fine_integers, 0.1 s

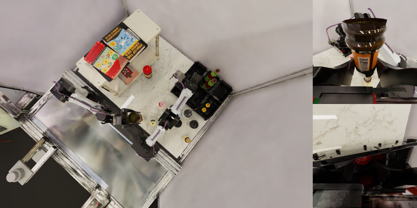R 566 -226 41, 31 43 -84, 95 -9 31, 72. L 132 -144 239, 64 -75 18, -76 -65 -2, 64. Camera 200 -243 1024, 9 9 -99, 64 -77 -1
56645,-22576,4065,-20919,-20508,-8407,7157,13210,-14403,23914,15249,-7210,18448,6352

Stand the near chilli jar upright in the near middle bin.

55671,-22928,7084,-21246,-20733,-8494,7150,13210,-14405,23902,15258,-7224,18446,4633
